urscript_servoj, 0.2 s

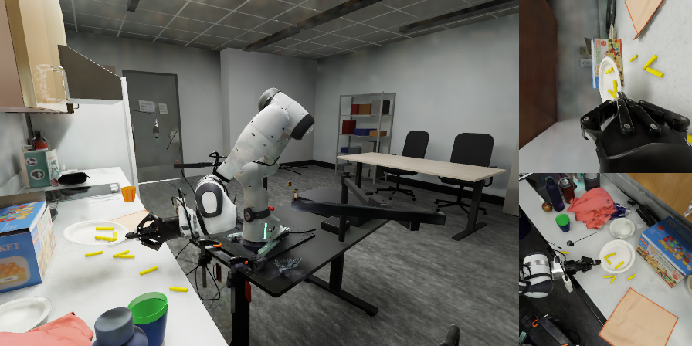R joints 94 38 -73 -145 -110 139 86, 559 -3 238, 81 -57 -13, -10 8 -99, 4. Camera 811 850 612, -68 -70 -21, -71 70 0
servoj([1.6433, 0.6677, -1.2792, -2.5315, -1.9230, 2.4303, 1.4978])
rq_move(244)

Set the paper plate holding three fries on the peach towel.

servoj([1.6444, 0.6575, -1.3209, -2.5700, -1.8064, 2.4265, 1.4129])
rq_move(254)
